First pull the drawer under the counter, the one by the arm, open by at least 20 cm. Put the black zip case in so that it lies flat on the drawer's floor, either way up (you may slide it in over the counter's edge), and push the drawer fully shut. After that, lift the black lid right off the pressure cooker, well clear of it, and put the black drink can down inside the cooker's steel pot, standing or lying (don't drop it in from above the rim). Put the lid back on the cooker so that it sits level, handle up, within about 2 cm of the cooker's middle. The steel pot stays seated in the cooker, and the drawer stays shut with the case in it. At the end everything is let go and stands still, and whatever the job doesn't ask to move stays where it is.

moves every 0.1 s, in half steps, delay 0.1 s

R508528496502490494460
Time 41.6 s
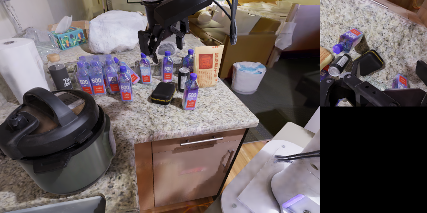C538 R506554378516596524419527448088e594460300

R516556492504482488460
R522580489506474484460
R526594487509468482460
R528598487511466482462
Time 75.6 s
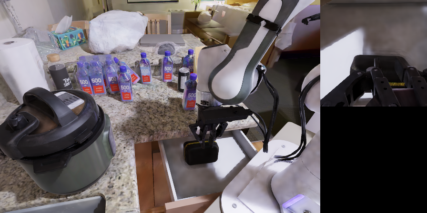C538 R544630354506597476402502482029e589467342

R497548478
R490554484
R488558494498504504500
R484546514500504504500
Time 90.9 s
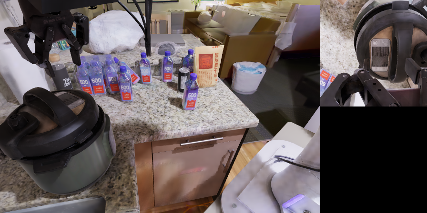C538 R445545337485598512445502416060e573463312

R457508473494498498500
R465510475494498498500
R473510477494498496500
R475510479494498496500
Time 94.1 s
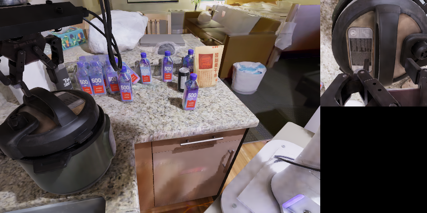C538 R431557335492599506447500415060e555471315

R482522503
R484520504
R486522504
R486524504
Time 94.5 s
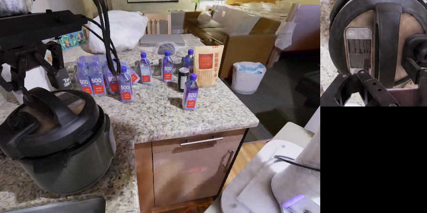C538 R431559335492600506447501415060e553472316

R488526504
R490524502
R492518502
R494512502
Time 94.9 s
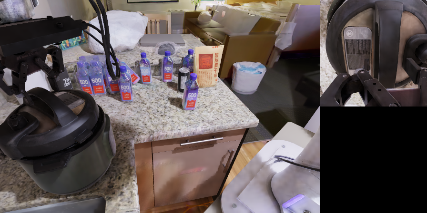C538 R430562335492600505447500415060e552473316

R494508502
R494506502
R498506502
R500506502
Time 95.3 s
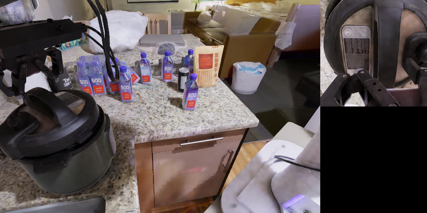C538 R429563335491599505447500415060e552473316

hold
hold
hold
R502496500
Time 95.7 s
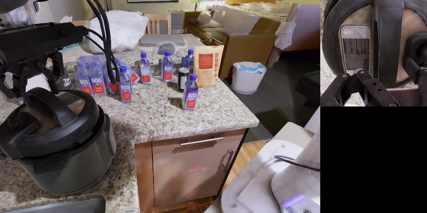C538 R429563335490599505447499415060e552473316

R502496500
R502496500
R502496500
R502496500
R502496500
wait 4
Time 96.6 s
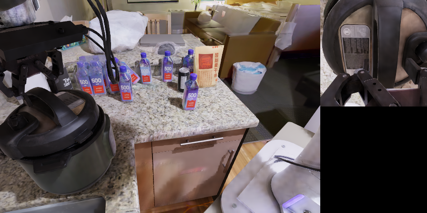C538 R429563335490599506447500415060e552473316

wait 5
R502500500500500498460
R502500500500500498460
R502500500500500498460
R502500500500500498460
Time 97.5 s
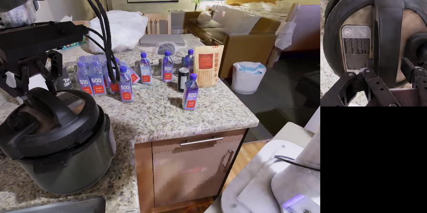C538 R429563335490599506448500415038e552473316

R500500500500500498462
R502500504500500498469
R502500504500500498469
R502500504500500498469
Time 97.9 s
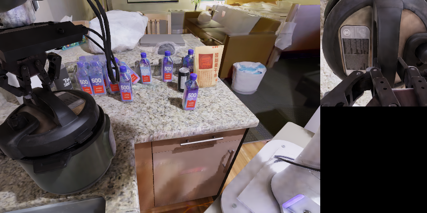C538 R429563335490599506448500415031e552473316

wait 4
R500474504
R500448504
R508422510
R511400518
R527406541
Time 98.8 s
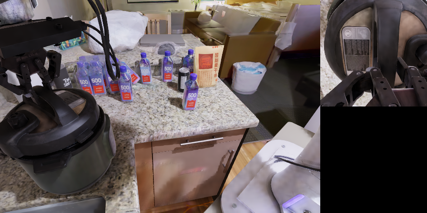C538 R431559335494600506447502415031e553473316

R542424557500498506490
R550448565500496508490
R539468545498496510490
R543480541498496510490
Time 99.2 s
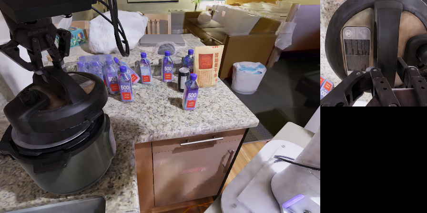C538 R438552346495600507446503416031e558470317

R545482539498496510490
R549482545498496512490
R533478535498496514490
R535476539498494516490
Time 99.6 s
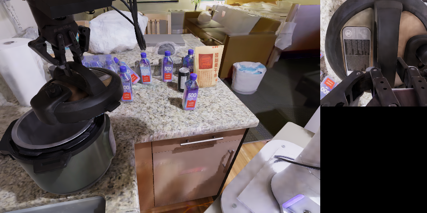C538 R447553354498600507446505416031e563467318

R537476543496494516490
R545478549496494516490
R531478537496496516490
R533478541497496518490
